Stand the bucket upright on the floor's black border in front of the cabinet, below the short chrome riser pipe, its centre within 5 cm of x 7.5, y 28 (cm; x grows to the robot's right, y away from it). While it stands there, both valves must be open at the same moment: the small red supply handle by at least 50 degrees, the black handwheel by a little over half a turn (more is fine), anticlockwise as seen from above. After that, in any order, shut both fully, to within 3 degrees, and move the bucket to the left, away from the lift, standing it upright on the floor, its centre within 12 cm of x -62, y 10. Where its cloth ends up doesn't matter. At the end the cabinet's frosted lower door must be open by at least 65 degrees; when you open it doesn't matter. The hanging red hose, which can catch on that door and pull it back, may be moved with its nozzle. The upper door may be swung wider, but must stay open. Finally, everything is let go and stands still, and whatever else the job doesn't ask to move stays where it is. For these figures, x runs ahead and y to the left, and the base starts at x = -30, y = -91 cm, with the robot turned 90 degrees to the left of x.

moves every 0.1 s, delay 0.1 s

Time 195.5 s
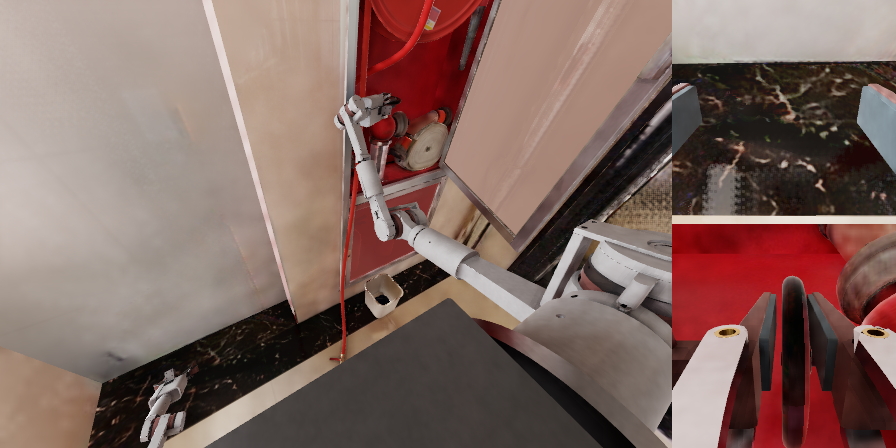C541 R553548486562500578500600500015e535596357 L340759317463568564588502548079e414653210 E471541

R500500500500500500487
R500499500500500500487
R500499500500500500487
R503499502500492500490
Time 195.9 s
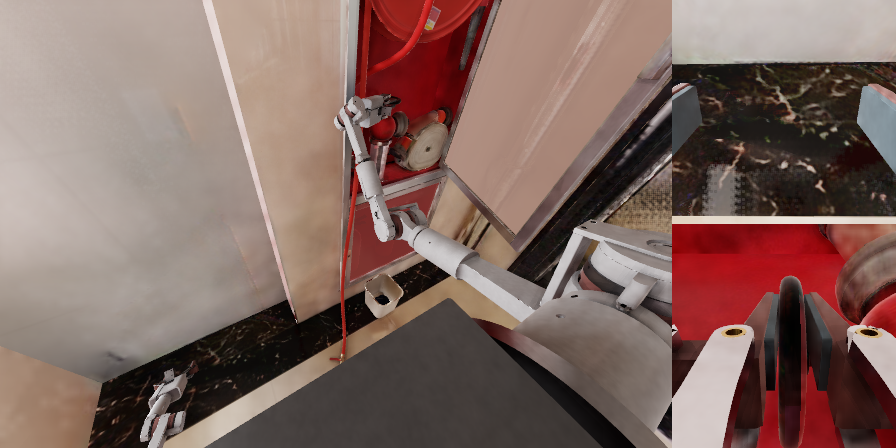C541 R553548486562500578500600500014e536597357 L340759318463568564588502548079e414653210 E471541

R507500503500484500490
R510500502500484500490
R510501502500486500490
R509500502500488500490
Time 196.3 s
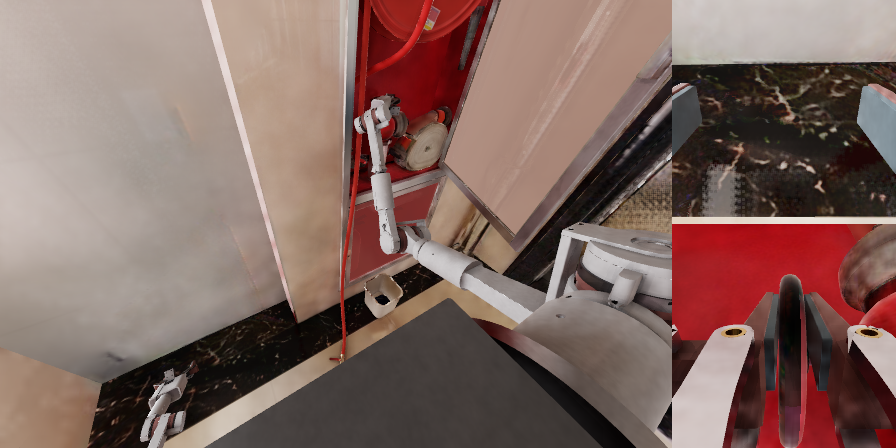C541 R555548487544501590500600499014e541606354 L340759318463568564588502548079e414652210 E471541

R508501503500489500490
R508500503500489500490e525512502
R508500503500489500490e527511504
R507500504500490500490
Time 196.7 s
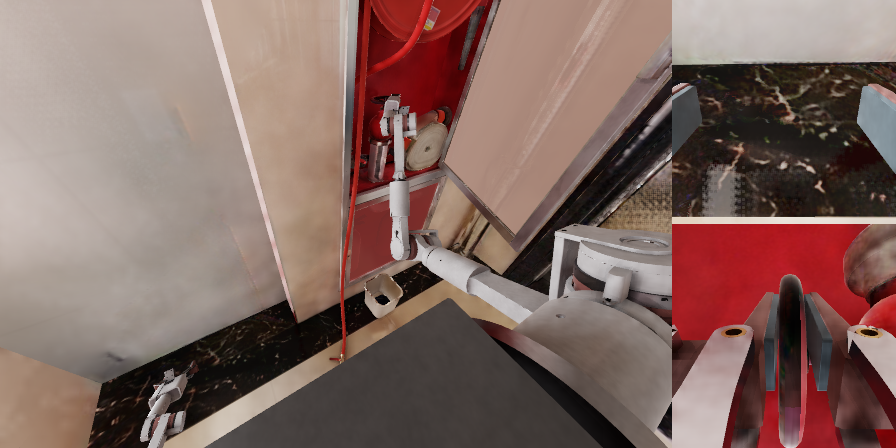C541 R557548489526501597500600499014e550612354 L340759318463568564588502548079e414652210 E471541

R507500503500490500490
R506499503500490500490
R506500505500490500490
R506499505500489500490
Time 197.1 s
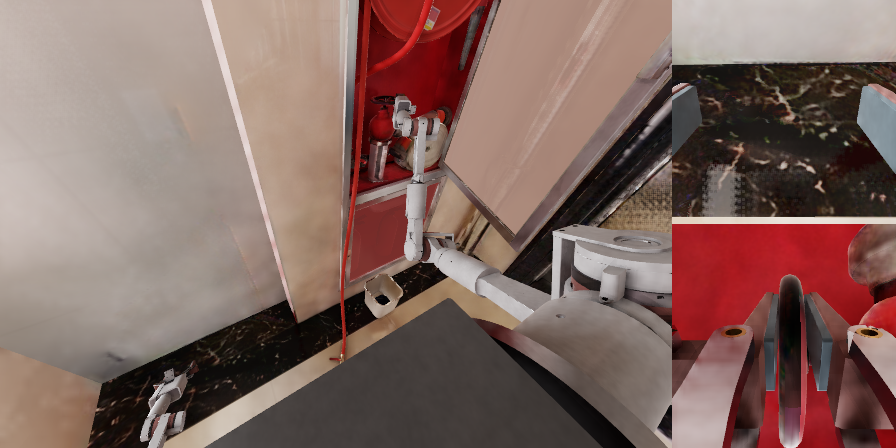C541 R558548491509501600500600499014e561615355 L340759318463568564588502548079e414652210 E471541

R507500504500490500490
R507499504500490500490
R505500505500489500490
R506500506500489500490
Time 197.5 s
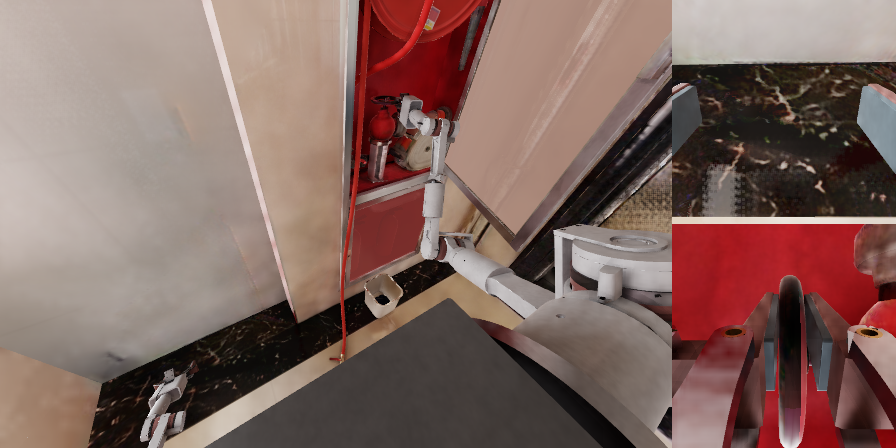C541 R559548492492501600500600499014e574616358 L340759318463568564588502548079e414652210 E471541

R504500506500488500490
R504500507500487500490
R504500507500486500490
R504499508500485500490
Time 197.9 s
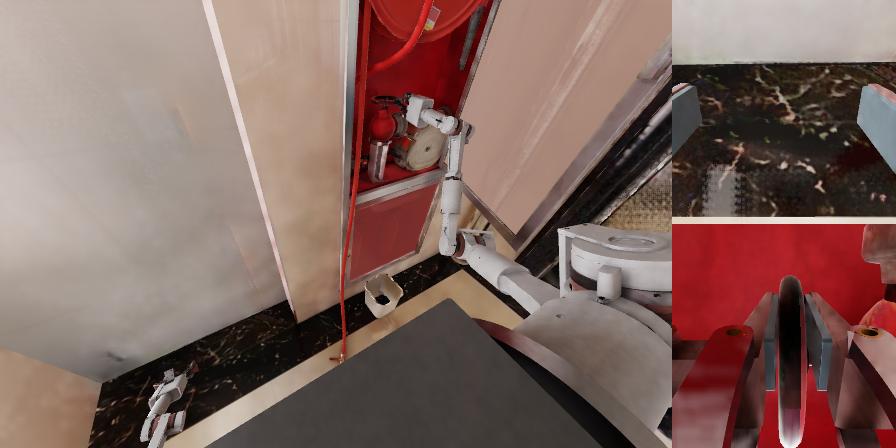C541 R560548495472500596500600500014e587613360 L340759318463568564588502548079e414652210 E471541

R505500510499484500490
R503498508500485501490
R503498507500487501490
R502499506500490500490
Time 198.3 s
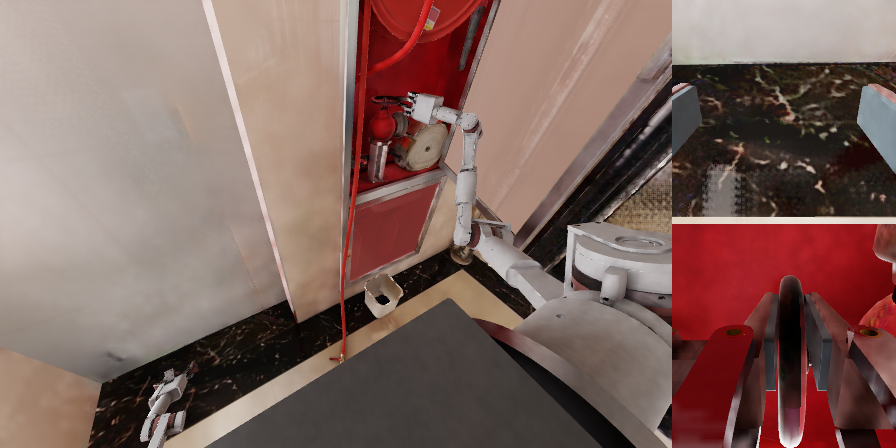C541 R560548498450500586500600500014e596607363 L340759318463568564588502548079e414652210 E471541

R502498504500495500490
R502498503500495501490
R501499504500493501490
R501499505500492500490
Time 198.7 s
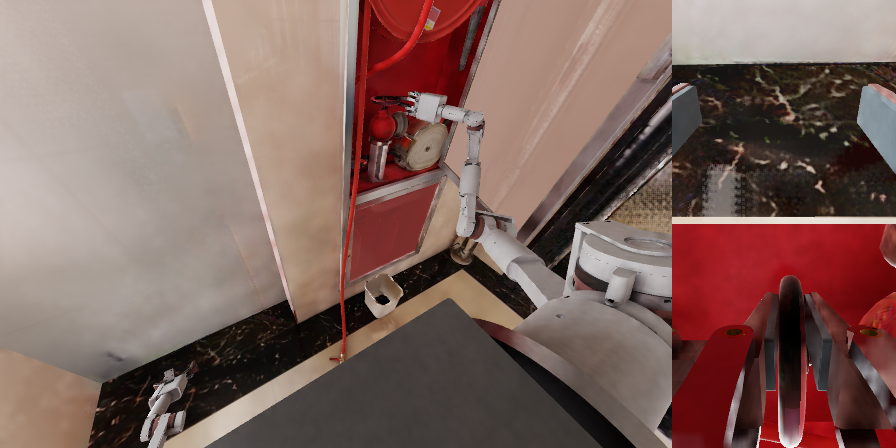C541 R560548499440500580500600500014e597601366 L340759318463568564588502548079e414652210 E471541

R501497505500492500490
R501497504500496500490
R502498502
R501498500
